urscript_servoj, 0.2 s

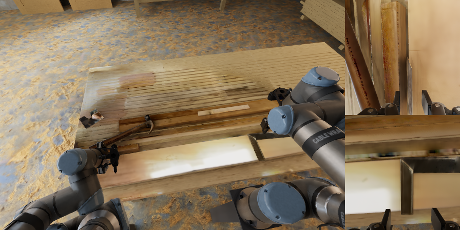R joints -91 -62 -134 -75 90 2, 269 -487 169, -3 0 -100, -6 -100 0, 56. L joints -74 -71 -163 -15 84 105, 315 269 51, 38 -1 -93, -93 1 -38, 32. Camera 1 -2 803, 55 -9 -83, -16 -99 -1
servoj([-1.5844, -1.0864, -2.3467, -1.3089, 1.5717, 0.0425]) # right
rq_move(92) # right
servoj([-1.2991, -1.2313, -2.8416, -0.2649, 1.4650, 1.8296]) # left
rq_move(161) # left

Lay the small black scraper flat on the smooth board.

rq_move(93) # right
servoj([-1.2980, -1.2422, -2.8420, -0.2538, 1.4647, 1.8306]) # left
rq_move(254) # left
